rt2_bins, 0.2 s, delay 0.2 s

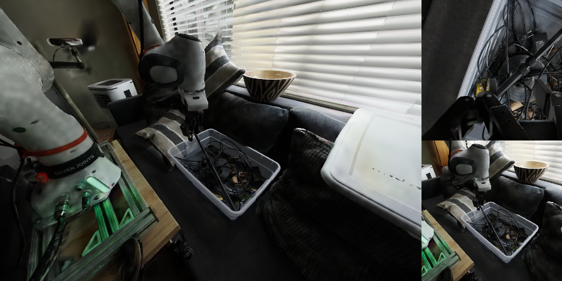R 361 -62 33, -1 15 -99, 93 36 4, 47. Camera 101 -474 369, 52 60 -61, 72 -69 -6

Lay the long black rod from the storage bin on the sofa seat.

0 134 123 108 129 130 107 117
